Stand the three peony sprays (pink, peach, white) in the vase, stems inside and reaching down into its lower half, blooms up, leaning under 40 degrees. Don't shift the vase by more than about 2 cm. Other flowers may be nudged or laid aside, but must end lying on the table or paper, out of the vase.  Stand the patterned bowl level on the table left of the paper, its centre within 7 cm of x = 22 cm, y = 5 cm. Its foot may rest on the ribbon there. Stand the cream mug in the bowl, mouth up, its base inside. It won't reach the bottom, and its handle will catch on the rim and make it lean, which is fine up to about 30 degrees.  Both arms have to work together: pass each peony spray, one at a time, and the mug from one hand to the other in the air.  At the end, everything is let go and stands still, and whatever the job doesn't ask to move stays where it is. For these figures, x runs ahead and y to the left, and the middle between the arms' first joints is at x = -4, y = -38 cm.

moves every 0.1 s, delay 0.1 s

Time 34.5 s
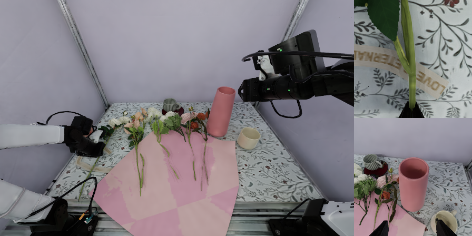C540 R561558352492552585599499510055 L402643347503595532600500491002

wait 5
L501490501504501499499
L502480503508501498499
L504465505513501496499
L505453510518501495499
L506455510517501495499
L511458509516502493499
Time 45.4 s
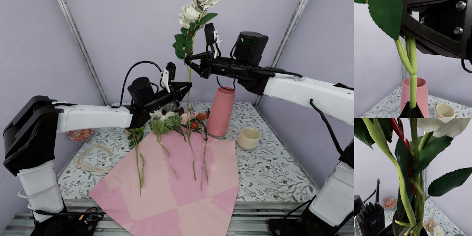C540 R507536370408494540540502592009 L514559369587478543544500410002

R501498501
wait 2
L500500500500501500539
L500500500500501500539
L500500500502500501530
R498502498495499501500 L499500504504497501500
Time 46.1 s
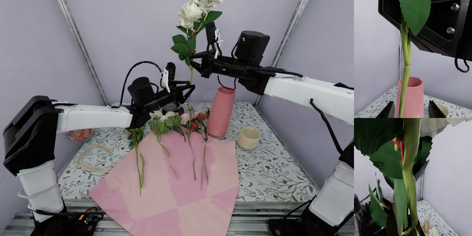C540 R509535372409492541542496591002 L515559368589478541541496409039

R495503495494498501500 L498499505504496501500
R495504495494498501500 L498499505504496501500
R495504496494498501500 L498499504504497501500
R497504498495499500498 L498499504503497501500
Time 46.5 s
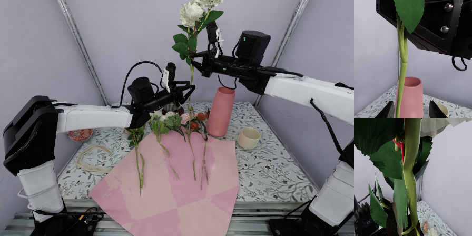C540 R509535372409492541542498591002 L515559368589478541542499409039

R497503498496499500498 L499499504502497501500
R505495495498502500498 L492499500
R513486492500505501498 L486499495
R523474489502508502498 L481500492
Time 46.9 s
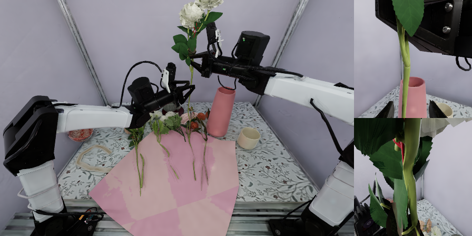C540 R509535372410494542542502591002 L514561369588480542543500410039

R532463485504510502498 L478492488
R534461485504511503498 L476481488503501497500
R535464487504512502498 L474478488503501496500
R535469491503513501498 L473482487503501497500
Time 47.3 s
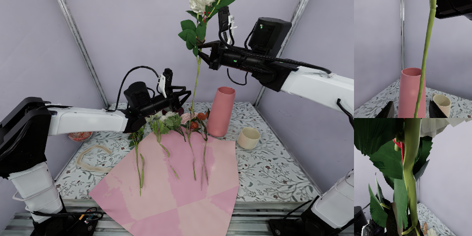C540 R518521364414487549550499587002 L508563366588482544545499411039

R533476496501513501498 L476486486502502498500
R534475498502514501499 L477490486501502499500
R535470496503514501499 L478491486500503500500
R533470495504513501499 L480493487
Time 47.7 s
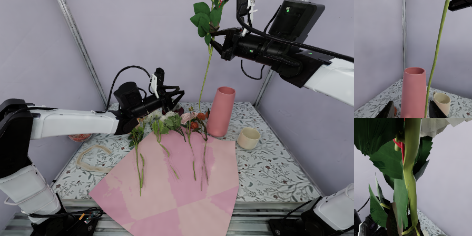C540 R524516363419487557558500582002 L503563364588482545545499411039

R535464493505513501499 L480495487500503501500
R538461492506514502499 L479499487499503503500
R532468494505512501499 L483500489498503503500
R535469499505514501499 L482502488497502504500
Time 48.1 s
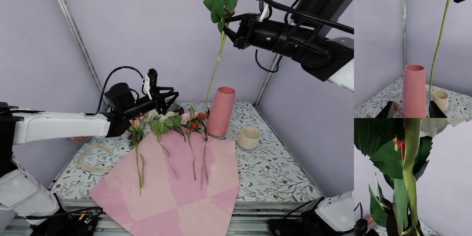C540 R533506360426482565566500575002 L497563361588484544545500411039

R537471503504516500499 L482504488497502505500
R540474513504519500499 L481509487496502506500
R542477519504520500499 L480510489496503506500
R539485525503520500499 L482509490496503506500
